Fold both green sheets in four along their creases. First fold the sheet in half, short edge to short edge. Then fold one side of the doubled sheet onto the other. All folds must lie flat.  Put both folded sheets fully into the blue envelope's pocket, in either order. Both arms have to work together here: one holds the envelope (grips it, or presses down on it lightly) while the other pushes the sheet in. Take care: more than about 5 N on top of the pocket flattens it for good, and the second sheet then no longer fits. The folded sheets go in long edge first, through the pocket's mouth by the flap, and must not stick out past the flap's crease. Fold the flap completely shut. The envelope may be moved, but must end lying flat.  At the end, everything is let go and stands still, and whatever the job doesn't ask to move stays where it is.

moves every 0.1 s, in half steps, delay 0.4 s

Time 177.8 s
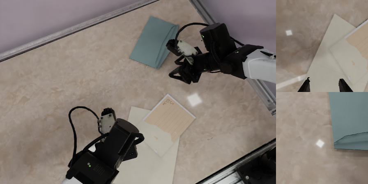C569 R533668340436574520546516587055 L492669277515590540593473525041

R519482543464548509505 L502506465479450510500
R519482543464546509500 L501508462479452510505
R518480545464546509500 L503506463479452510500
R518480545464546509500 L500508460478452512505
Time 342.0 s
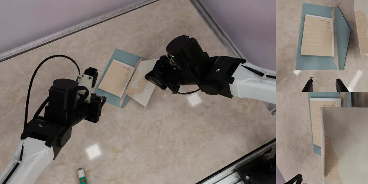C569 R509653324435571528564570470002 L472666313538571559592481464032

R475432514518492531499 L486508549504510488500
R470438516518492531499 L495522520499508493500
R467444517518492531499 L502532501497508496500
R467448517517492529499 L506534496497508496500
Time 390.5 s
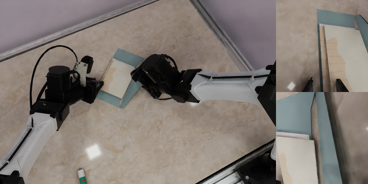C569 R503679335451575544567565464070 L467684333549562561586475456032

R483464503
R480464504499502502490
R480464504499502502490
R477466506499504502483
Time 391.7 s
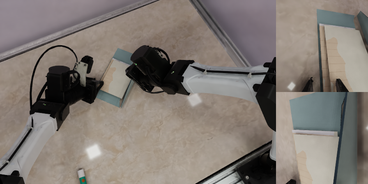C569 R496674337452576543568564463041 L467684333549562561586475456032

R465500512
R471498508
R479496505
R488496501
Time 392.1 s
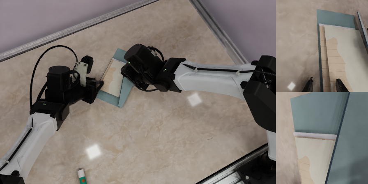C569 R492677339452577543568563463041 L467684333549562561586475456032

R490496502
R488498501
R488500501
R488504501
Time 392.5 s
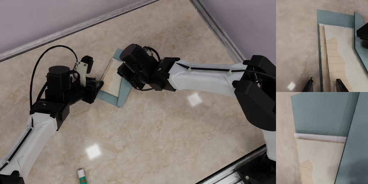C569 R489678341452577543568563463041 L467684333549562561586475456032

R488506501
R488504501 L500484500
R488504501 L500468500
R491488500 L500452500
R494472499 L500434500
R497456496 L502418501
R500440496 L501402503
R514416489501504503510 L497392492505500498505
R529392483501504503510 L494386477508500497505
R533378483504504506507 L492394467508500497500
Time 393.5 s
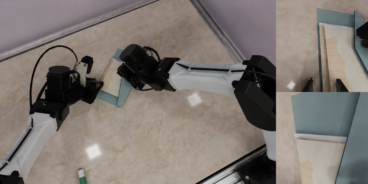C569 R489678341453577543568563463041 L467684332549563560586474457032

R541376480504504506511 L490408457507500499508
R550392476501504503510 L488420458505500498508
R553416475498504499507 L488436458505500498505
R558436473497504496511 L485432459507500499509
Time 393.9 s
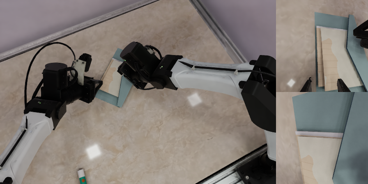C569 R491673339454578542569561462050 L466676329549564559586474457036

R558448473497502496511 L485428463510500498509
R556458474497502496507 L485424468511500496506
R540466482 L486430484513500497500
R533468488500502500510 L486436488513500497508
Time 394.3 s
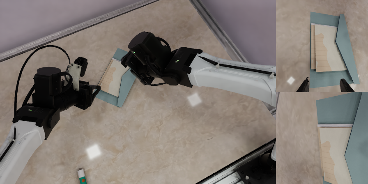C569 R496657337451576544567564463061 L465670321549565558586473457044

R530470490500502500510 L488446489510500498508
R532472489500502500507 L488452485508500497506
R531468491 L489450486508502497500
R529466492 L488448487508502497500
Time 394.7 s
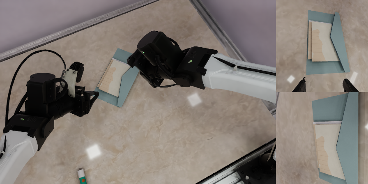C569 R501653333452577543568563463072 L464665316549565559587474457053

R528468494 L488448489510502498500
R528470494 L488452487508502497500
R527472496 L491456487507502499500
R524476496 L493460492507502499500
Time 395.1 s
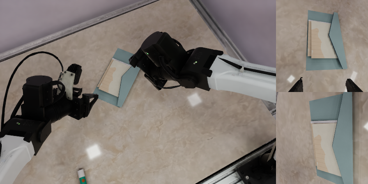C569 R504652332453577543568563462080 L464663313548565559587474458059

R521478499 L493462496507502499500
R518480500 L494466499507502499500
R517482502 L494468499505502498500
R517482502 L494470499505502498500
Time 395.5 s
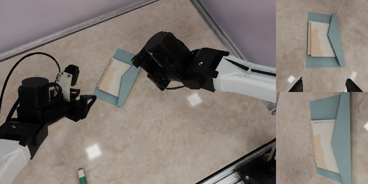C569 R506650331452577543568563463080 L463660311548564559587474458059

R517482502 L494468499505502498500
R514482503 L494470499505502498500
R508486502 L496478498
R503496499 L499490497
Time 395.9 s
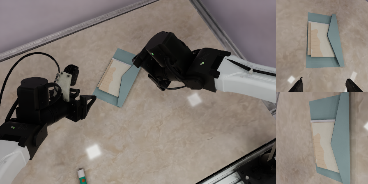C569 R506650330453577543568563462080 L463660311549564560587474457059

L502502496
R496504498 L502510496
R496504498 L501510498
R496502500 L501510498
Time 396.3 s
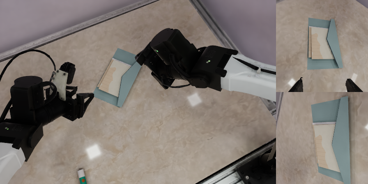C569 R508647331452576544567564462080 L462655311549561562586475456059

R496502500 L501508498
R496502500 L500508500
R496502500 L500508500
R496502500 L500508500
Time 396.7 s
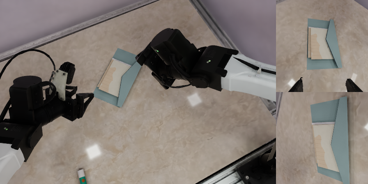C569 R509647331453576544567563462080 L462655311550561561586475456059

R496502500 L500506500
L500506500
L500506500
L500506500
L500506500
L500506500
L500506500
L500506500
R497496501 L500506500
R497494501 L500506500
R499496502 L500506500
R499496502 L500506500
